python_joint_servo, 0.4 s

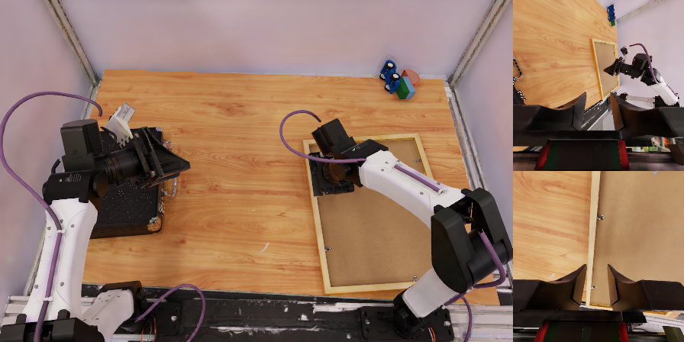R joints 31 92 64 -38 6 21, 298 -134 82, 41 12 -91, 16 -99 -5, 44. L joints 7 58 55 -38 49 -27, 256 197 253, 59 -68 -43, -13 -61 78, 51. Camera -171 12 950, 51 3 -86, 2 -100 -2
right.servo_j([0.545, 1.607, 1.116, -0.664, 0.105, 0.365])
right.gripper.move(0.044)
left.servo_j([0.121, 1.013, 0.966, -0.662, 0.848, -0.477])
left.gripper.move(0.051)

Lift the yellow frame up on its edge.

right.servo_j([0.601, 1.716, 1.203, -0.697, 0.187, 0.476])
